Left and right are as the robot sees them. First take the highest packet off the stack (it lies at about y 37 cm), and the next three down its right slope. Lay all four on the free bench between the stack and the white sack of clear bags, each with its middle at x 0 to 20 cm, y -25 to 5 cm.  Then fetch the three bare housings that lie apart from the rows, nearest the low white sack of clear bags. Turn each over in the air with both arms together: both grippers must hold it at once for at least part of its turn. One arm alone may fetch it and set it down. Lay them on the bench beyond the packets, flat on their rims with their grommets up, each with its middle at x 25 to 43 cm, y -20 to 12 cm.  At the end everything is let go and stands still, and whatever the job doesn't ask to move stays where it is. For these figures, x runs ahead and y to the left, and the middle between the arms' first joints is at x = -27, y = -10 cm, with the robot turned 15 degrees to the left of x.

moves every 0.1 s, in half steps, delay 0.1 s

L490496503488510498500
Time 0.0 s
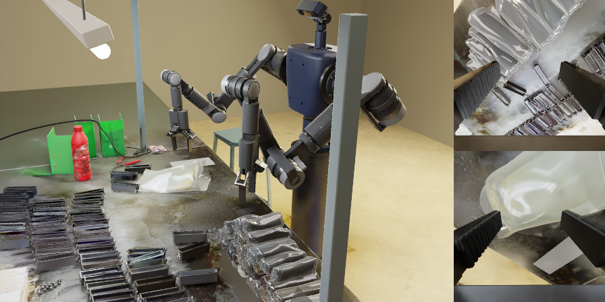C521 R448703790507600501413506549074e488668831 L515670595498600502463501407074e540650633

R501504503 L479492505478520496500
R501504503 L460488500455536494500
R501504503 L443484492434550493500e528538546
L434482482426556494500e541554528
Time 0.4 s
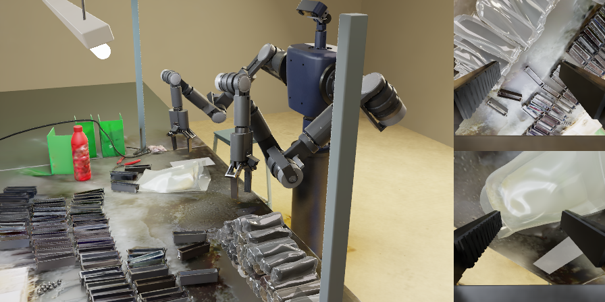C521 R448703790507600501413506549074e488668831 L509667593499597476447480418074e543654634

L428484476425554496500
L422482458422556497500
L415480452420558498500
L414480451422560497500
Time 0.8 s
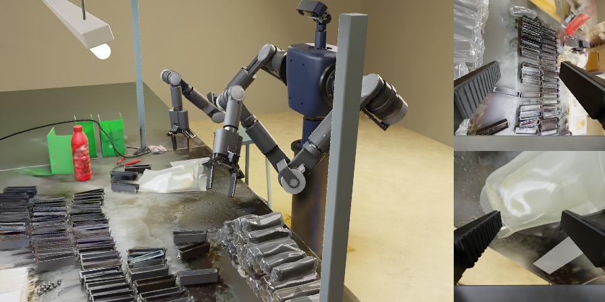C521 R448703790507600501413506549074e488668831 L491662586481569430421446469074e554666632

L417484454426560492500
L420482456429560491495
L425488462430562487495e606496339
L437494468432564481495e612466324
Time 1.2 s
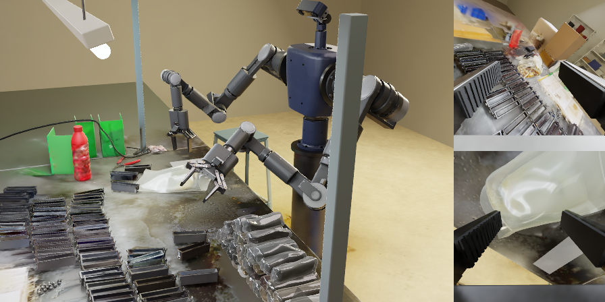C521 R448703790507600501413506549074e488668831 L472656577446527420421451537071e574674607

L446498472432564477500
L461502484435564474500
L478508490436564470500
L501510496437564468500
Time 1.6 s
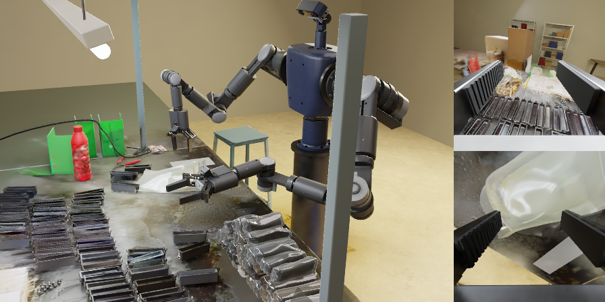C521 R448703790507600501413506549074e488668831 L459656575414506449449494586069e598660573

L518512502438564466500e602342391
L537508516440564467500e594340418
L551502519437562468500
L564502528438564471494
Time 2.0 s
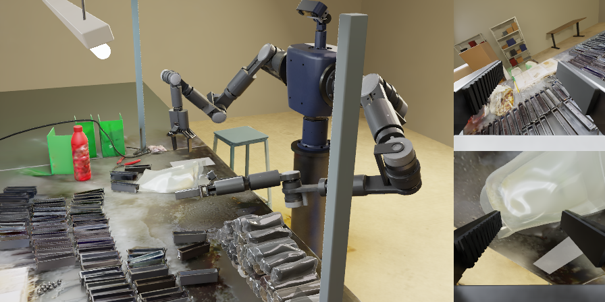C521 R448703790507600501413506549074e488668831 L463659580402516494501543590069e618630552

L574498536441566474494
L582496537441564474495
L582490539441566476500
L581490528438568477500
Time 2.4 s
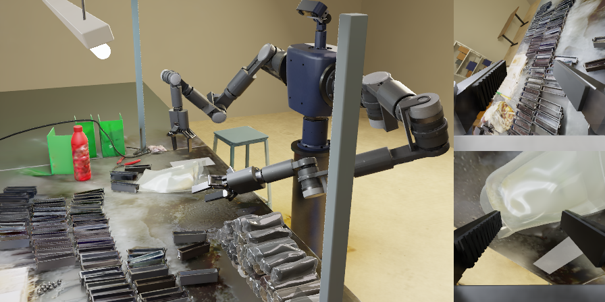C521 R448703790507600501413506549074e488668831 L480663591415544530553569550062e628605547

L585504523441566474500
L590518522445568471500
L581518517446568472500
L578520520449570466500
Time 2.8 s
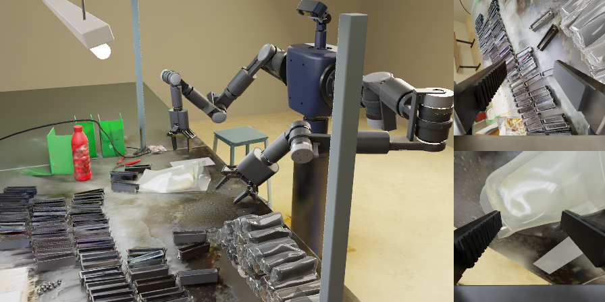C521 R448703790507600501413506549074e488668831 L501666595448576539578561484062e624604547

L569520521452570463500
L558516528458566463500
L551514534465562462500
L539514538474550467500
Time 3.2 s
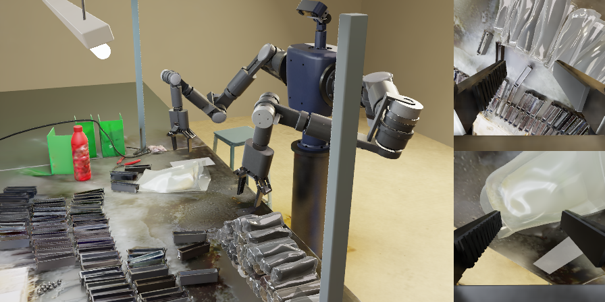C521 R448703790507600501413506549074e488668831 L517671597491597523568523431062e599608550

L529512543480538473500
L520518533488526481500e427536537
L511524528496518488500e455542528
L510528519498508495500
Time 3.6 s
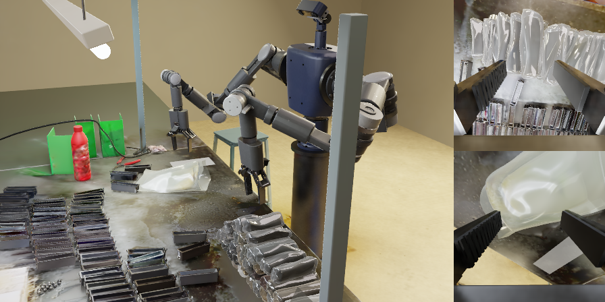C521 R448703790507600501413506549074e488668831 L523674603512599509552502414062e579614558

L509528510
L507516505e498528506
L505506504e495522507
L502504507
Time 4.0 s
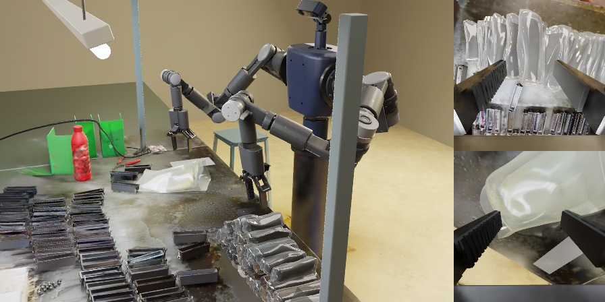C521 R448703790507600501413506549074e488668831 L524678604514599508551500414062e578619559

L503502503
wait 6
L504512501
L508524503
L511534504e509542505
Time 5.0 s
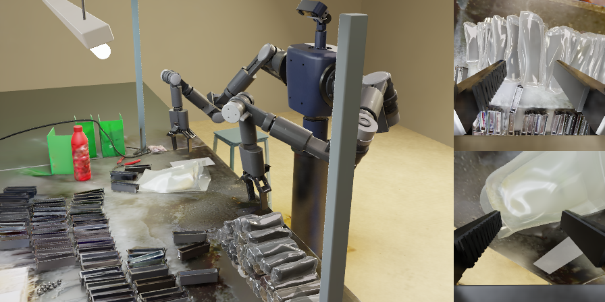C521 R448703790507600501413506549074e488668831 L524679605514599508550500413062e578621559

L513538505e510550508
L514542509
L512540507
L509534503
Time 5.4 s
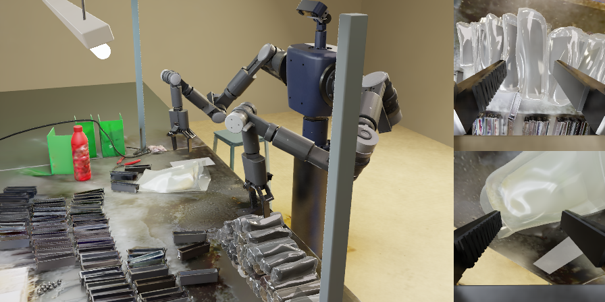C521 R448703790507600501413506549074e488668831 L527687606514599508550500413062e580628560

L508530503
L506524502e507526505
L504520500e506524507
L503512503503498499495
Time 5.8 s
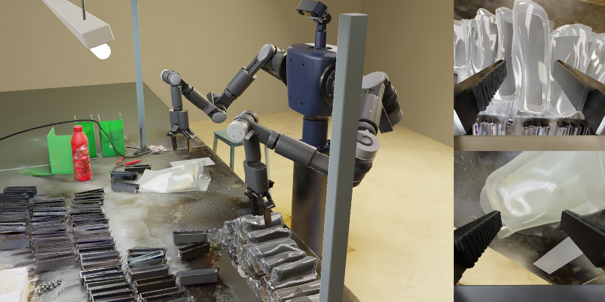C521 R448703790507600501413506549074e488668831 L528693606514599508550500413062e582632561

L502502501501498498495
L500500500500500500490
L500500500500500500490
L500500500500500500490
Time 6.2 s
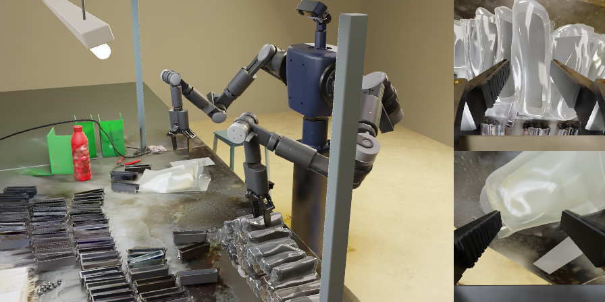C521 R448703790507600501413506549074e488668831 L528694606514599509550500414052e582633561

L500500500500500500490
L501500498500500500495
L501500498500500500495
L500500500500500500495
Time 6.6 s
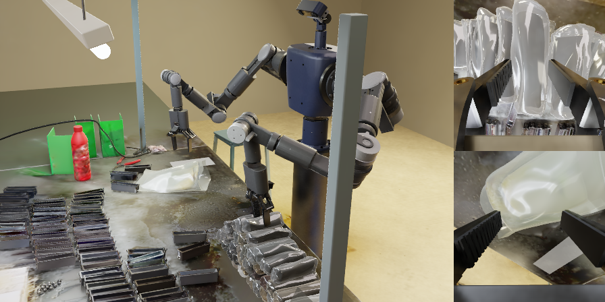C521 R448703790507600501413506549074e488668831 L528694606514599509550501413049e582633561

L500500500500500500505
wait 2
L499490502
L499478504
L495460507
L495446509
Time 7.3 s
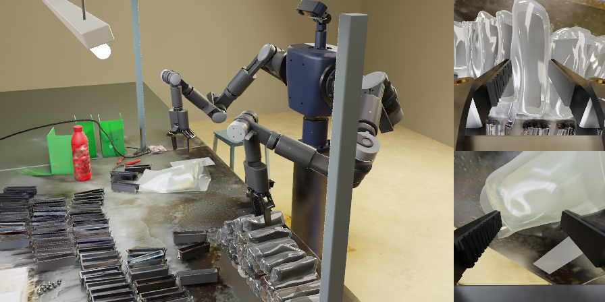C521 R448703790507600501413506549074e488668831 L529692606515598509550500414049e581632561

L490438528
L487436546
L484458577e437512545
L482480600e428528561
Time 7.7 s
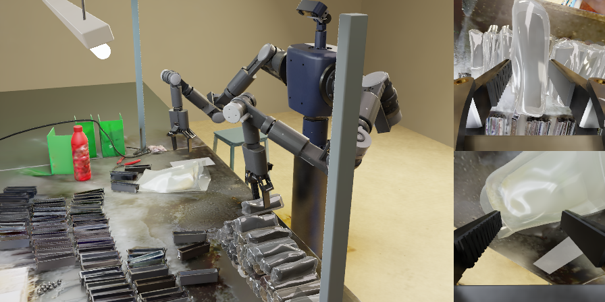C521 R448703790507600501413506549074e488668831 L527679614515598508551499414049e573629565

L483508622503504503500
L483528626503506503500
L486542629504506501500
L486550631504506500500
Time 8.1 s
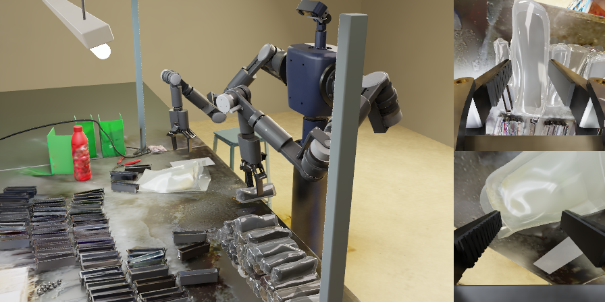C521 R448703790507600501413506549074e488668831 L523682638513599509550501414049e560636579

L488552630503506499500
L488550630502506501500
L489550633504506501500
L490552631
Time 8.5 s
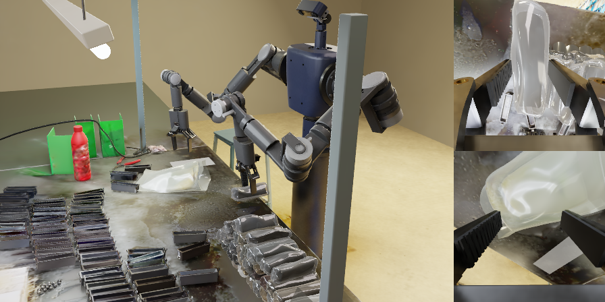C521 R448703790507600501413506549074e488668831 L519693664513599510548503412049e550643597

L490552631503504499500
L490550631504506500500
L490550631504504501500e476508594
L491550629502504501500e478500594
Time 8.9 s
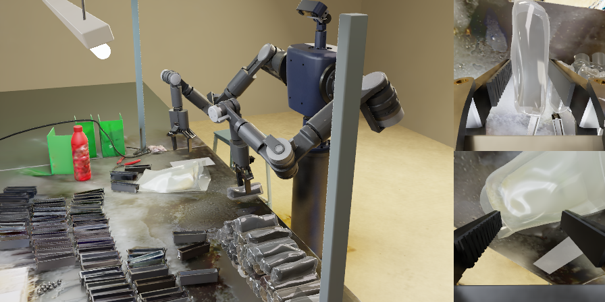C521 R448703790507600501413506549074e488668831 L516705691513598512546505412049e545649617

L490552620
L493552612502504501500
L496560586
L501568562
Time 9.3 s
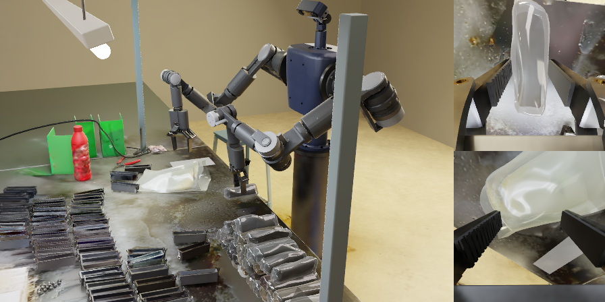C521 R448703790507600501413506549074e488668831 L513716715512598513544507411049e542650634

L503572531e508512520
L504574508501502498500e508512501
L503564499
L503552499
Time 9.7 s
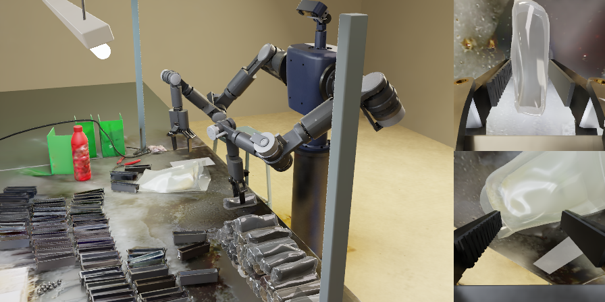C521 R448703790507600501413506549074e488668831 L512731721512598513543507410049e544653640

L503534499
L503522499
L502510501500500500515
L500504500500500500515
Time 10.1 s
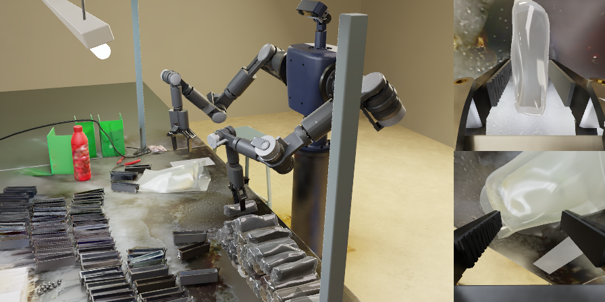C521 R448703790507600501413506549074e488668831 L513738720512598513543507410050e545655640

L500502500500500500511
hold
hold
hold
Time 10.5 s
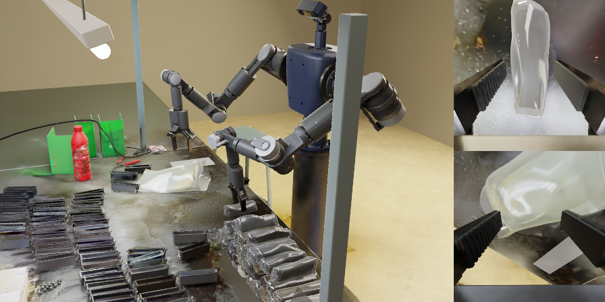C521 R448703790507600501413506549074e488668831 L513738720512598513543507410062e545655640

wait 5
L500480500
L501462498
L498436493
L498418489
L496412464
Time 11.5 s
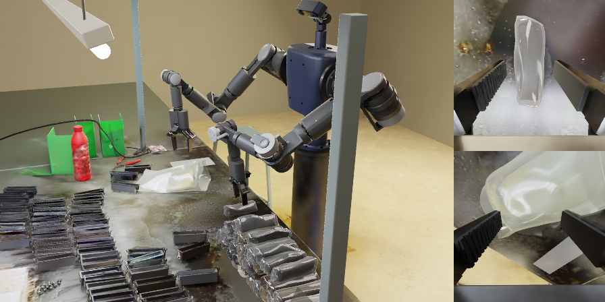C521 R448703790507600501413506549074e488668831 L514729720513598513543506410062e544653638

L499414440
L499428410e488464417
L500438389498500499500e496466402
L500448368
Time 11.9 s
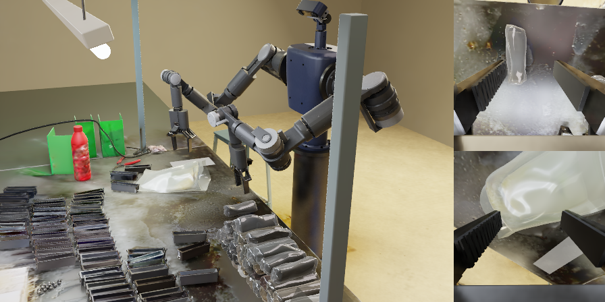C521 R448703790507600501413506549074e488668831 L516712706513598514543507410062e541647625

L501450366496500500500
L501452364
L503450365497500501500
L503450365496500499500
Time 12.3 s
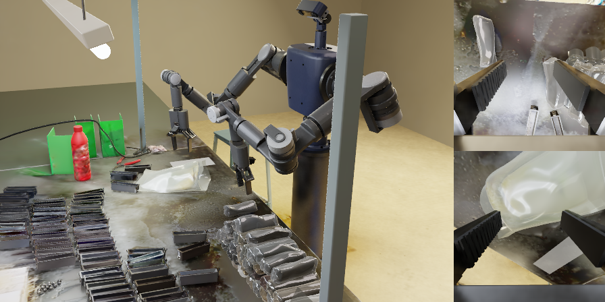C521 R448703790507600501413506549074e488668831 L517701680514598511541505409062e545641604

L503450365e541478413
L502450367e546480417
L506450368497498501500
L507452366
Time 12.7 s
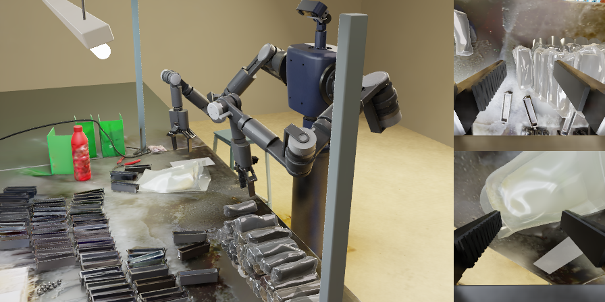C521 R448703790507600501413506549074e488668831 L519690652515598510540503409062e553635586

L505450365496500500500
L504456374e546478445
L506464387e544490456
L508488420499498497500
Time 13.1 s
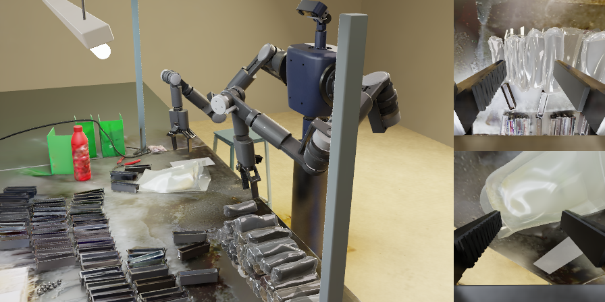C521 R448703790507600501413506549074e488668831 L520679626515599507538501408062e563628572

L507506445
L507516475
L507524492e511534504
L503516499e504530508
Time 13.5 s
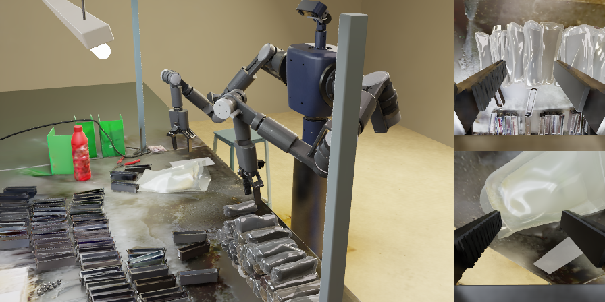C521 R448703790507600501413506549074e488668831 L521680615516599507540500408062e568628568

L501506503
hold
hold
L500512500499500502495
L502524501499498502495
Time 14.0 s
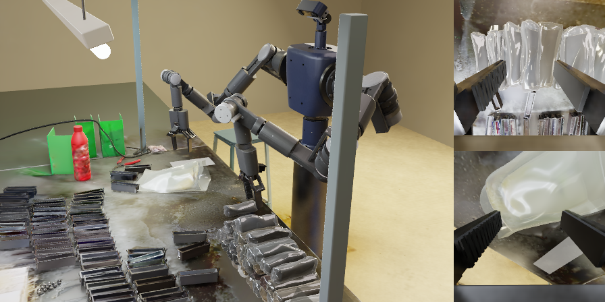C521 R448703790507600501413506549074e488668831 L522683615516599507540500408062e569632569

L504534500500498500494
L504538500
L506538500e511530506
L508538503e511530506
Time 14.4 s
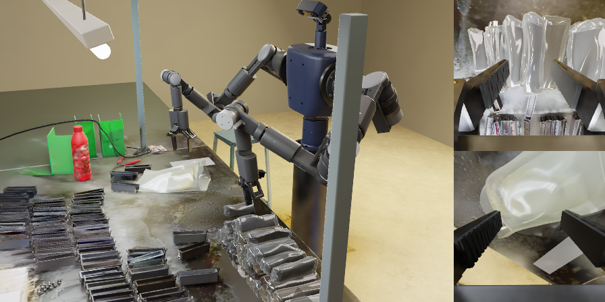C521 R448703790507600501413506549074e488668831 L522689615515599507540500409056e571635569

L506534507
L508528503
L506522500
L506520500
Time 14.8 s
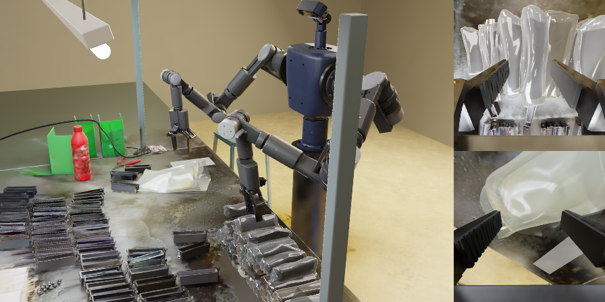C521 R448703790507600501413506549074e488668831 L523695616515599507540500409056e573639569

L504510501501500498495
L502504501501500498495
L500500500500500500490
L500500500500500500490
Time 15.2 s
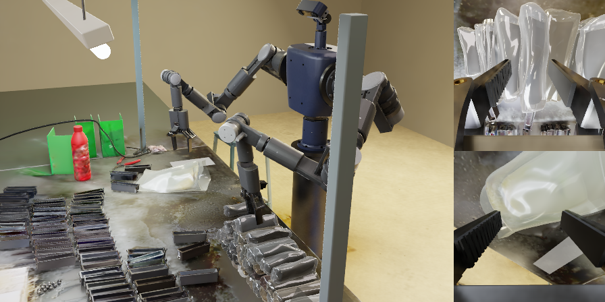C521 R448703790507600501413506549074e488668831 L523697616515599507541500409049e574640569

L500500500500500500490
L500500500500500500490
L500500500500500500490
L500500500500500500490
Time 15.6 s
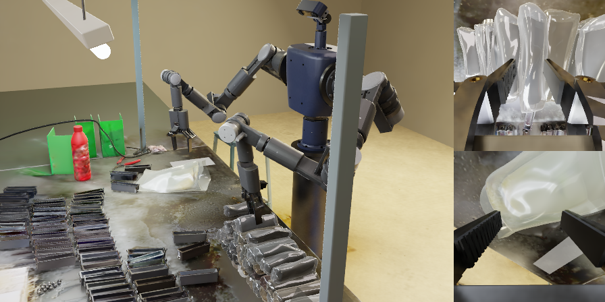C521 R448703790507600501413506549074e488668831 L523697616515599507541500409037e574640569

L500500500500500500495
L500500500500500500495
L500500500500500500495
L500500500500500500505
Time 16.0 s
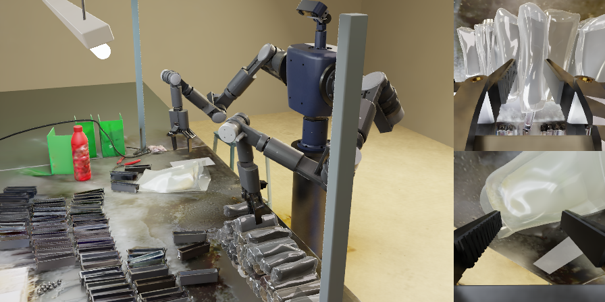C521 R448703790507600501413506549074e488668831 L523697616515599507541500409037e573640569

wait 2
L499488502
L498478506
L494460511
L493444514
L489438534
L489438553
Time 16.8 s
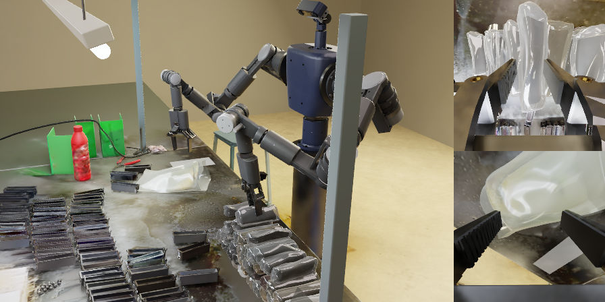C521 R448703790507600501413506549074e488668831 L523689619516598507541499409036e569637571

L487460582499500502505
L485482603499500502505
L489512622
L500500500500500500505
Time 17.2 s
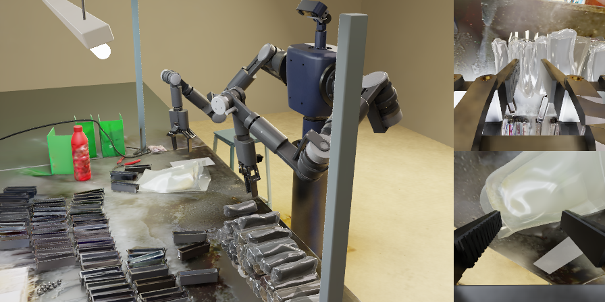C521 R448703790507600501413506549074e488668831 L521682636515599507543500410026e558636580

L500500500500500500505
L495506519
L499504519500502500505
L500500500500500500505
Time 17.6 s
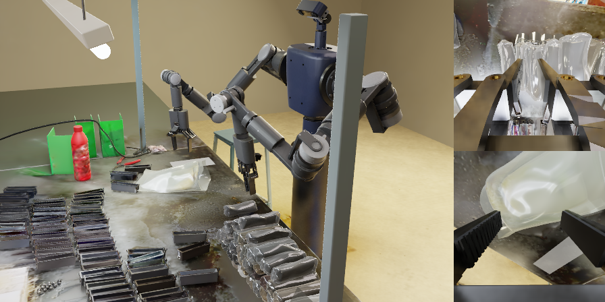C521 R448703790507600501413506549074e488668831 L520683640515599507543500410019e556638584

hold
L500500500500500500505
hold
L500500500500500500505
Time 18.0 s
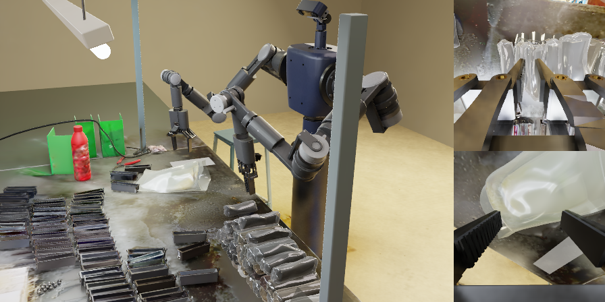C521 R448703790507600501413506549074e488668831 L520683640515599506543499410012e556638584

L500500500500500500505
hold
L500500500500500500505
L500500500500500500505
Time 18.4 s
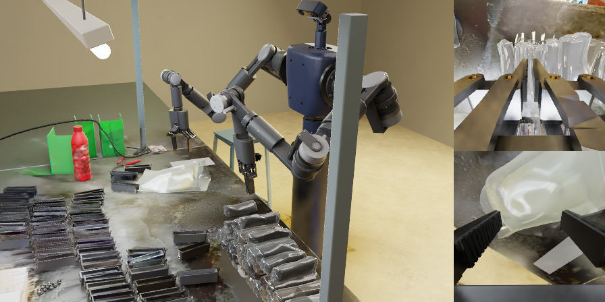C521 R448703790507600501413506549074e488668831 L520683640515599506543499410005e556638584

hold
L500500500500500500505
hold
hold
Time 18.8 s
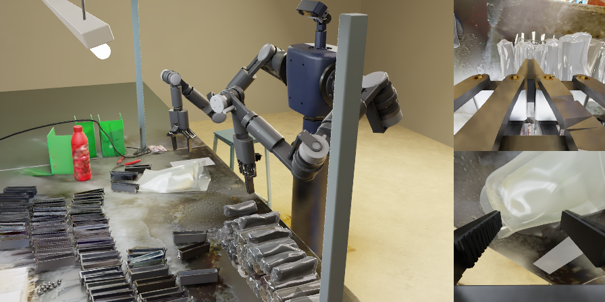C521 R448703790507600501413506549074e488668831 L520683640515599506543499410000e556638584

hold
L500498487500500500540
L503496475500502500540
L504494461500502500540
L503492452500500500526
L502492448500500500515
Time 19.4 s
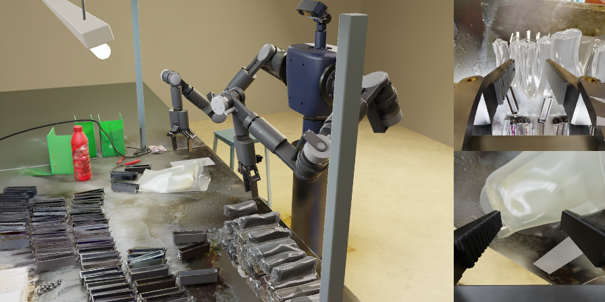C521 R448703790507600501413506549074e488668831 L521683634515599506541499409045e558637580

L504492444500500500508e527500474
L506492444500500500505e527502474
L504494448
L504498455
